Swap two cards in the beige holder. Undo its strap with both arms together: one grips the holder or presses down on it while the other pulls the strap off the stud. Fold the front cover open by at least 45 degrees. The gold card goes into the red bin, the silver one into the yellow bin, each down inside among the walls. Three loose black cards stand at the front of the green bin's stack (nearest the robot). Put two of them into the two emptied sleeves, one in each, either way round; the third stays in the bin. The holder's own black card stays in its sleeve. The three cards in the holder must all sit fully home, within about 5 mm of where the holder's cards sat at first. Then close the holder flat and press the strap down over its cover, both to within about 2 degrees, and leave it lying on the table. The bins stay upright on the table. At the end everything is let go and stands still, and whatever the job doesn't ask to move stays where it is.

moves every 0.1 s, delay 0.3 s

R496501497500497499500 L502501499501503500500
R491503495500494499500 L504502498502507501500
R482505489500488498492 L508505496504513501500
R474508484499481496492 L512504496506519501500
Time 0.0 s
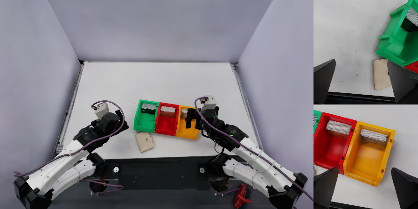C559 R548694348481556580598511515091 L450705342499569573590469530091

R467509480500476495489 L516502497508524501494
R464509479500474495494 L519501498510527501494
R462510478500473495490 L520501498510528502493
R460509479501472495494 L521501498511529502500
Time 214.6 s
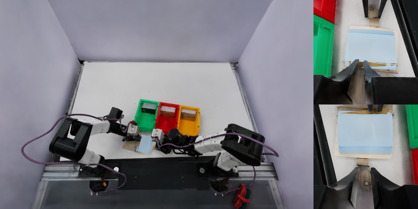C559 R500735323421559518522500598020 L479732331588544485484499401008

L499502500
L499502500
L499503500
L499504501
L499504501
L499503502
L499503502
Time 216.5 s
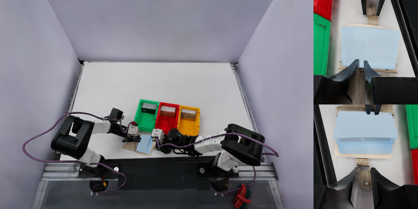C559 R500735323421559518522500598020 L479734330588544484483498401008

L498503501
L498503500
L498502500
L498502501
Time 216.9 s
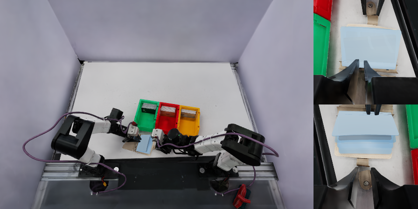C559 R500735323421559518522500598020 L479734330588544484483498401008

L498502501
L498503501
L497503501
L497503502
L496504502
L496504502
L495504502
L495504503
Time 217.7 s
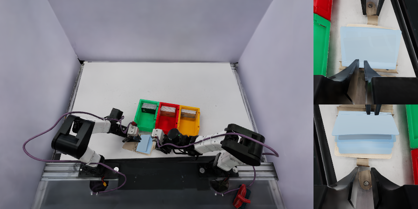C559 R500735323421559518522500598020 L479734330588544484483498401008

L494505503
L494505504
L494505504
L493505505501499503500
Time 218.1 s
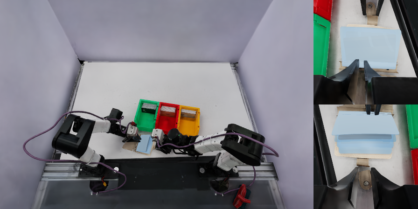C559 R500735323421559518522500598020 L478734330589542484482499402008

L493505505501499503500
L493505506501499504500
L493505506501499504500
L493504506501499504500
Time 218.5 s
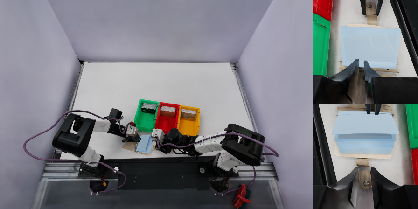C559 R500735323421559518522500598020 L478735330590541484482500402008

L494504505500499504500
L494504505500499504500
L495503505500499504500
L495503505500499504500
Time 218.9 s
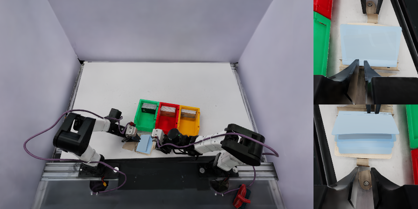C559 R500735323421559518522500598020 L477735331590541484482500402008

L496503504501499504500
L498501504
L498501504
L498501503
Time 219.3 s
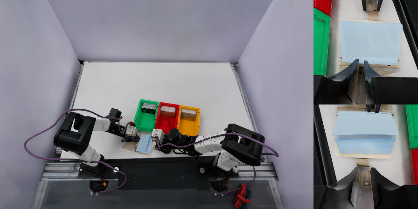C559 R500735323421559518522500598020 L477736331589543483482499402008

L498501503
L499500503
L499500503
L499500503
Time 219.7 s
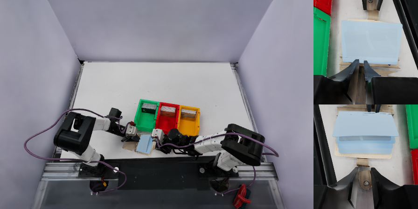C559 R500735323421559518522500598020 L477736331589543483482499402008

L499500502
L499500502
L499500502
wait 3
R500501500500500500490 L500497501
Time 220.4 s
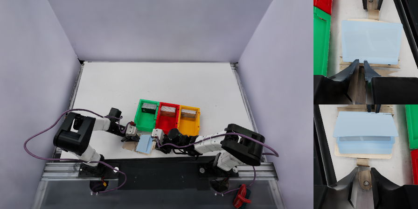C559 R499735323421558518522500598020 L476736331588544484482499402008

L500494501
R500501500500500500524 L500491501
R501501500500500500525 L502488499
R500501500500500500521 L506486495498501497500
L509484491497502494500
R501498499 L512483488496502493500
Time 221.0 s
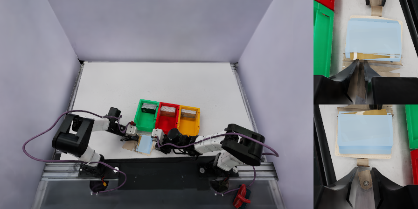C559 R499734323421558518522500598042 L475736333586549487484502401008

R502494499 L514483485495503492500
R501491500 L514486484494503492500
R501487500 L513488483494504492500
R497486501501500504500 L512491483493504493500
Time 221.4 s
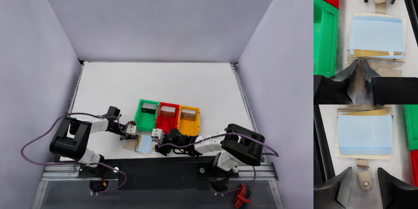C559 R499734323420558518522499598043 L474734335585551490486504401008

R493487502502500509500 L511492483493504493500
R488488504503500515500 L511492483494504493500
R485489504504500519500 L511491484494504492500
R484492504503499517500 L510492485495504492500
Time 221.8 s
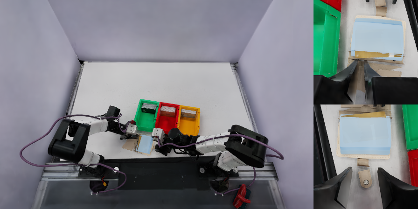C559 R499732323419556519522499598043 L474733334585551490487504401008

R482490504502499514500 L509492488495503492500
R481486504502499512500 L508492490496503493500
R483488502501499508500 L506492493497502494500
R485492501501498505500 L504494496498501495500
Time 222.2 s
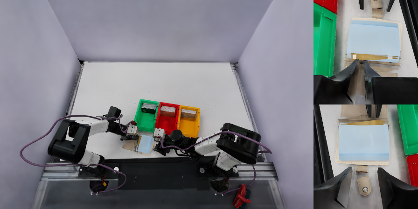C559 R497732324414547521523499597043 L475733332586550488485502401008

R485494501500498504500 L502496498499501497500
R484494502500499504500 L501498500
R484495502500499503500
R487494501500499503500 L500501502
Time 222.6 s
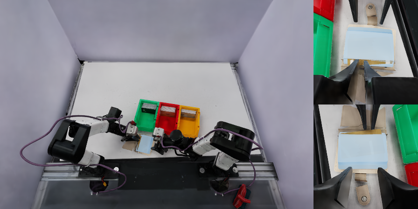C559 R493731326412541522524499597043 L477731330588545485483499401008

R489493499501499503500 L499501502
R492494498 L500501502
R493495498 L500501502
R493496498 L500501502
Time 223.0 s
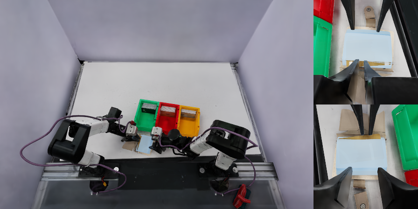C559 R491731327411541522524499597043 L478731330588544484483499401008

R494496497 L499501502
R494496498 L499501502
R496496499 L500501502
R498497500
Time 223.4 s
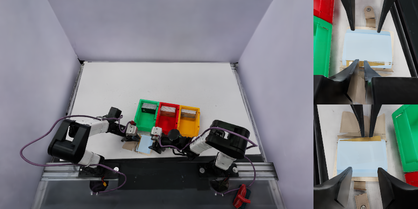C559 R490731326411540522523499597043 L478731330588544484483499401008

hold
L499501502
hold
hold
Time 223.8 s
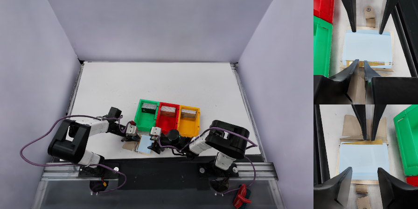C559 R489730326410539521523499597043 L477731330588544484483499401008

hold
hold
hold
hold
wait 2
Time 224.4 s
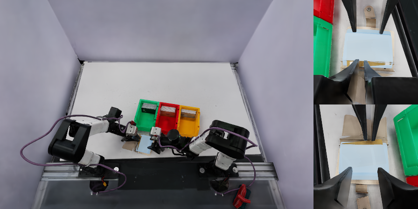C559 R489730326410539521523499597043 L478731330588544484483500402008

R499501500 L500501500
R498503500 L500502500
R498504500 L500503500
R497506500 L500504500
R497507500 L500504499
R497506501 L501504500
R497504501 L501503500
R498504502 L500503500
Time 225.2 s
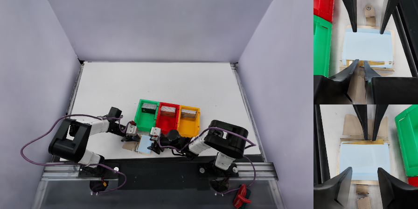C559 R489732325410539521522499598043 L477731330588545484483498402008

R499505501 L500502499
R500506501 L500502499
R501507501 L500502499
R501508501 L500502498
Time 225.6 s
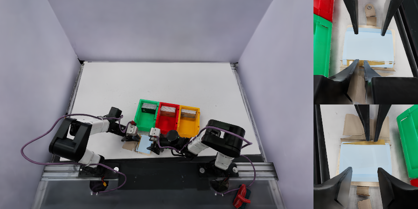C559 R488732325410538521522499598043 L477732330588545484483499402008

R502508501 L500502497
R503509500 L500502497
R503510500499501497500 L500501498
R504510500499501497500
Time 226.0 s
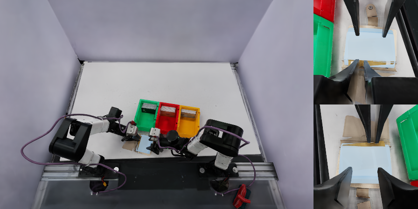C559 R487732326409537521522499598043 L478732331588545485483500402008

R504509500499501497500
R504509500499501497500
R504510500499501497500
R504510500499501497500
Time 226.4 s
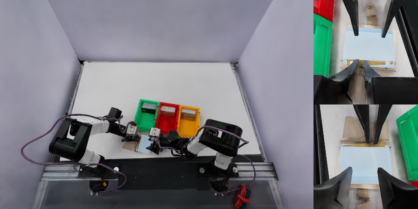C559 R487732326409536521522499598043 L478732330588545485483500401008

R504509500499501497500
R504509500499501497500
R505509500499501496500
R505509499498501496500
R505509499498501496500
R505509499498501496500
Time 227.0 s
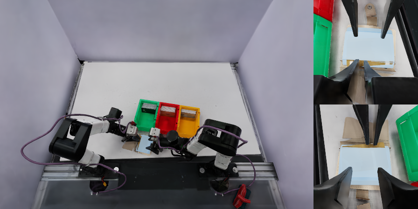C559 R487732326409535521522499598043 L478732330588545485483500401008

R505508499499501496500
R505508499499501497500
R505508499499501497500 L500501499
R505508499498500497500 L500502499
R505508499498500497500 L500503499
R505508499499500497500 L500503501
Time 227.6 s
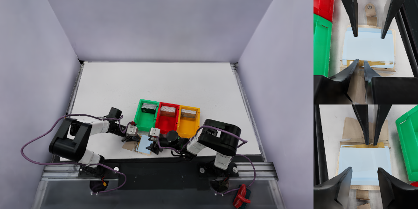C559 R487732326409535522523499597043 L478732330588545485483499401008

R505508499499500497500 L501503502
R505508499499500497500 L501502502
R505508499499500497500 L500503502
R504508499499500497500 L500503502
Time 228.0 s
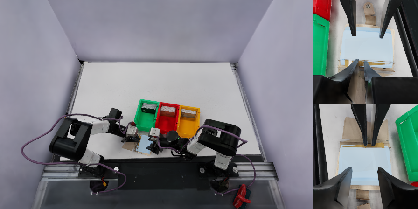C559 R487732326409535522523499597043 L477733330588545484483498401008

R504508499498500497500 L500504502
R505508499498500497500 L500505501
R504508499499500497500 L499505501
R504508499499500497500 L499504501
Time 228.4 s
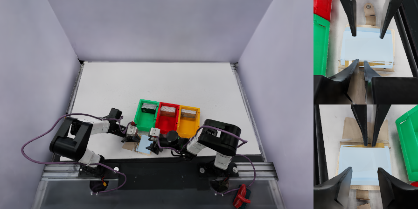C559 R487732326409535522523499597043 L478733330588544484483498401008

R504508499499500497500 L498505502
R504508499499500497500 L497505502
R505508499499500497500 L497505502
R505508499499500497500 L496505503
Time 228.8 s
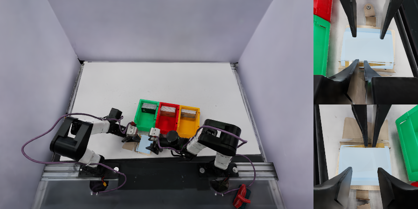C559 R487732326409535522523499597043 L478733330589543484483499402008

R505508499498500497500 L496505502
R505508499498500497500 L496505503
R505508499499500497500 L495505503
R505508499499500497500 L494505504
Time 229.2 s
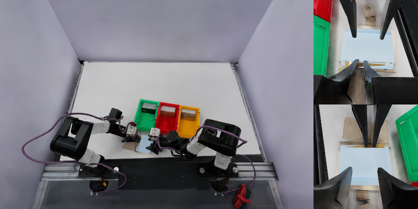C559 R487732326409535522523499597043 L478733330589543484482499402008

R505508499499500497500 L493505505
R504508499498500497500 L492505505501500503500
R505508499498500497500 L492505505501499504500
R505508499499500497500 L491505506501499504500
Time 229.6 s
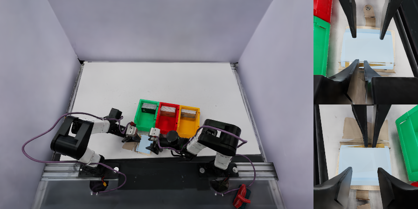C559 R487732326409535522523499597043 L478733330589541483482500402008

R505508499499500497500 L491505506501498505500
R505508499499500497500 L491505506500498505500
R505508499498500497500 L492506506501498505500
R505508499498500497500 L493506505500498505500
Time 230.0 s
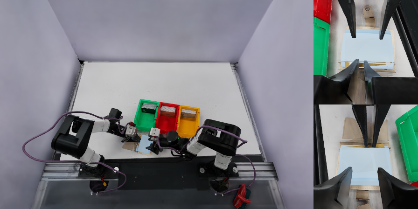C559 R487732326409535522523499597043 L478733330590541482481500402008

R505508499499500497500 L493506505501498505500
R505508499499500497500 L493506506501498505500
R505508499499500497500 L493505505501498505500
R505508499499500497500 L494505505501499504500
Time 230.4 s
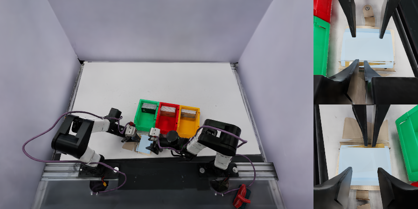C559 R487732326409535522523499597043 L478733330590541482481500402008

R505508499499500497500 L495505504501499503500
R505508499498500497500 L497504503
R505508499498500497500 L502498500
R505508499499500497500 L504495500501501497500
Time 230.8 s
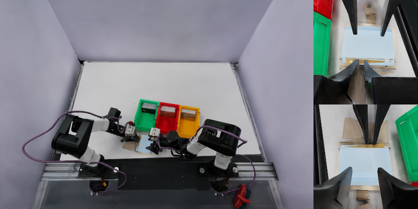C559 R487732326409535522523499597043 L476734331588544484482499402008

R505508499499500497500 L504495500501501497500
R505508499499500497500 L504492500501501497508
R505508499499500497500 L503489500501501497508
R505508499498500497500 L503487500502501497515
R505508499498500497500 L503484502503501497510
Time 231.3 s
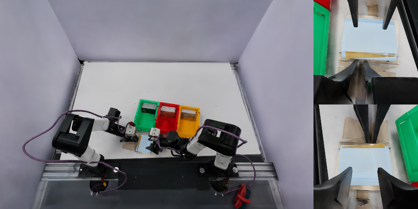C559 R487732326409535522523499597043 L475736331587547484483498401009

R505508499499500497500 L504483501503501496526
R505508499499500497500 L505482499502501495520
R505508499499500497500 L506485496502501494536
R505508499499500497500 L507486494502501494523
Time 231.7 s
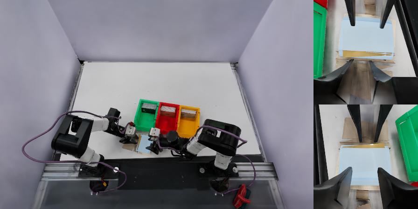C559 R487732326409535522523499597043 L474735330586549484483497401031

R505508499498500497500 L508488494502501494516
R505508499498500497500 L508491490500501495524
R505508499499500497500 L508493488499501495523
R505508499499500497500 L508493489499501495516
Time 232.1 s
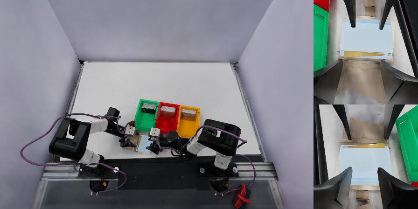C559 R487732326409535522523499597043 L474733330586549485483499401066

R505508499499500497500 L508492493500501494500
R505508499498500497500 L508492496501501494500
R505508499498500497500 L508492497501501494500
R505508499499500497500 L508492496500501494500
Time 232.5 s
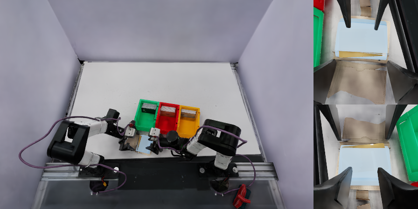C559 R487732326409535522523499597043 L473733328586549485483498401089

R505508499499500497500 L508492496500501494500
R505508499499500497500 L509493496500501494500
R505508499499500497500 L508494497500501494500
R505508499499500497500 L507496498499501495500
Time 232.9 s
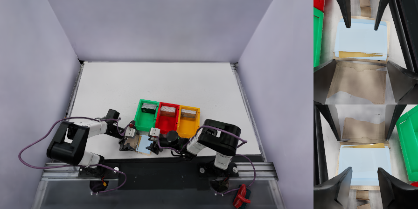C559 R487732326409535522523499597043 L474733327586549485484499401089

R505508499498500497500 L507497499499501496500
R505508499498500497500 L507497498499501496500
R505508499499500497500 L506498497499501496500
R505508499499500497500 L504498497499501497500
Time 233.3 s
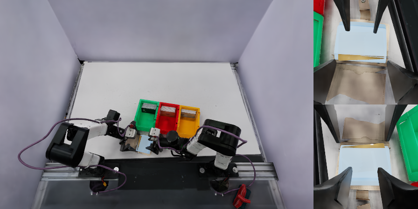C559 R487732326409535522523499597043 L475733327587548486484500401089

R505508499499500497500 L503497498499501497500
R505508499499500497500 L503497498499501497500
R505508499498500497500 L503497498499501497500
R505508499498500497500 L503497498499501497500
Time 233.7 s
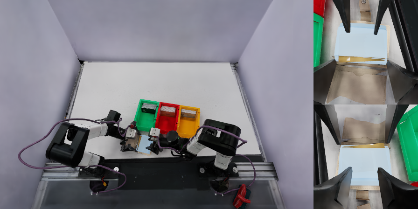C559 R487732326409535522523499597043 L476733327587548486484500401089

R505508499499500497500 L502498498
R505508499499500497500 L502499498
R505508499499500497500
R505508499499500497500
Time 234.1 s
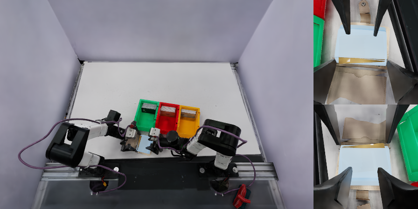C559 R487732326409535522523499597043 L476732327588546485483500401089

R505508499498500497500
R505508499498500497500
R505508499499500497500
R505508499499500497500
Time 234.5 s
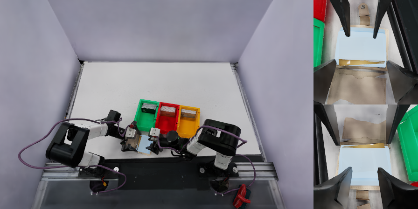C559 R487732326409535522523499597043 L477732327588545484483500402089

R505508499499500497500
R505508499499500497500
R505508499498500497500
R505508499498500497500 L500501501
R505508499499500497500 L500502501
R505508499499500497500 L501502502
R505508499499500497500 L501502502
R505508499499500497500 L501502501
R505508499498500497500 L500502501
R505508499498500497500 L500502501
R505508499499500497500 L500502501
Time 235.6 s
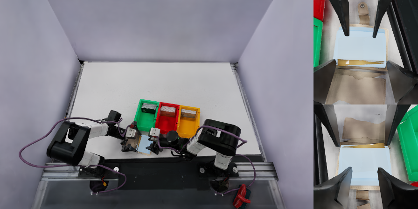C559 R487732326409535522523499597043 L477733326588545484482499402089

R505508499499500497500 L500502502
R505508499499500497500 L500502501
R505508499499500497500
R505508499498500497500
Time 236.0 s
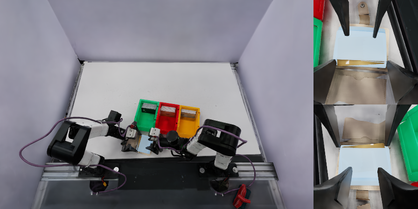C559 R487732326409535522523499597043 L477733326588545484482500402089

R505508499498500497500
R505508499499500497500
R505508499499500497500
R505508499499500497500
